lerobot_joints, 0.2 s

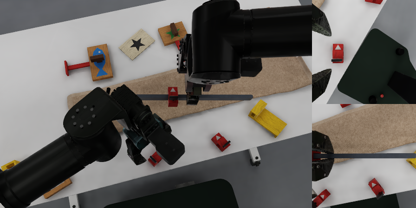R joints -97 -27 103 -99 111 -76 -21, 427 -105 129, -1 2 -100, -97 23 2, 10. L joints -51 33 -74 -107 -23 10 -88, 315 21 65, -22 -14 -97, -52 85 0, 70. Camera 170 50 856, 33 -8 -94, -23 -97 0
{"right_j1.pos": -97.5, "right_j2.pos": -27.3, "right_j3.pos": 103.0, "right_j4.pos": -99.3, "right_j5.pos": 110.8, "right_j6.pos": -75.7, "right_j7.pos": -20.7, "right_grip.pos": 11, "left_j1.pos": -50.8, "left_j2.pos": 32.8, "left_j3.pos": -74.0, "left_j4.pos": -107.4, "left_j5.pos": -23.0, "left_j6.pos": 9.9, "left_j7.pos": -87.7, "left_grip.pos": 74}

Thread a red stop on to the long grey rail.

{"right_j1.pos": -103.4, "right_j2.pos": -27.9, "right_j3.pos": 111.6, "right_j4.pos": -103.4, "right_j5.pos": 121.2, "right_j6.pos": -67.2, "right_j7.pos": -31.8, "right_grip.pos": 0, "left_j1.pos": -50.9, "left_j2.pos": 32.7, "left_j3.pos": -74.2, "left_j4.pos": -107.2, "left_j5.pos": -22.8, "left_j6.pos": 9.9, "left_j7.pos": -87.5, "left_grip.pos": 73}
